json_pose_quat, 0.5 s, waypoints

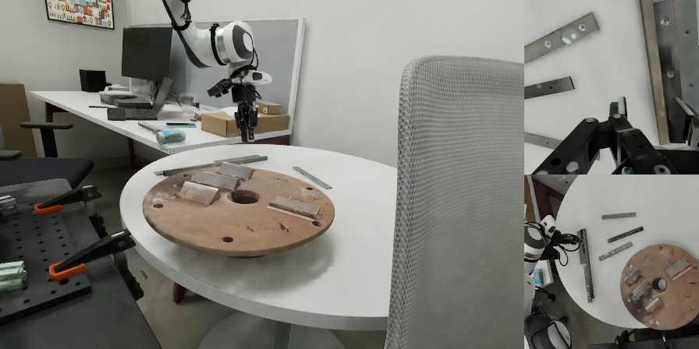R 661 266 83, -1 -27 -96, 15 95 -27, 41. Camera 150 -499 298, 57 75 -34, 81 -58 9
{"arm": {"position": [0.661, 0.266, 0.083], "rotation": [0.006, 0.075, 0.988, -0.136], "gripper": 0.041}}

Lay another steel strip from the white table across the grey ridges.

{"arm": {"position": [0.663, 0.165, 0.084], "rotation": [0.001, 0.396, 0.916, -0.060]}}
